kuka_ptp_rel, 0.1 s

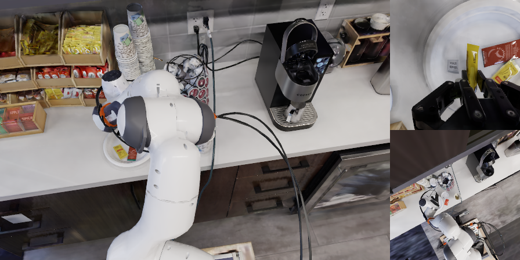R joints -20 38 34 -110 -32 138 -34, 598 137 42, -2 1 -100, -92 40 2, 18. Camera -147 -64 1078, 58 -6 -81, -12 -99 -1

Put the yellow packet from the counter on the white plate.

PTP_REL {A1 -0.04, A2 0.21, A3 -0.11, A4 0.02, A5 -0.04, A6 0.18, A7 -0.12}
GRIP(0.2)
